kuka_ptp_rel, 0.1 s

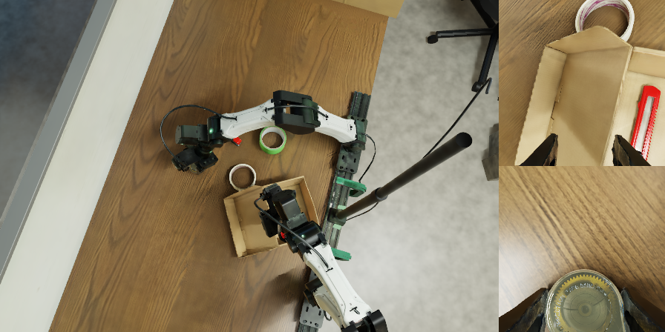R joints 18 135 99 -30 -18 -32, 493 -34 15, 27 40 -87, 81 -59 -3, 47. L joints -47 65 46 -40 -11 7, 218 69 149, 49 -21 -85, -71 -66 -24, 38. Camera 231 225 1322, 6 -23 -97, -96 -27 0

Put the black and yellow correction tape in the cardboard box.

R: PTP_REL {A1 0.10, A2 -1.07, A3 0.21, A4 -1.65, A5 -0.10, A6 -0.88}
R: GRIP(4.1)
L: PTP_REL {A1 2.65, A2 1.05, A3 0.81, A4 0.20, A5 1.02, A6 0.05}
L: GRIP(41.7)
